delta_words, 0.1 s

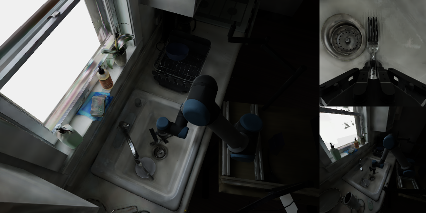R -4 1412 463, 1 100 0, -41 1 91, 10. Camera 1249, -2 89 45, 100 2 0

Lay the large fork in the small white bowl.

R left 2 up 3 away 1 tipaway 0 close 10
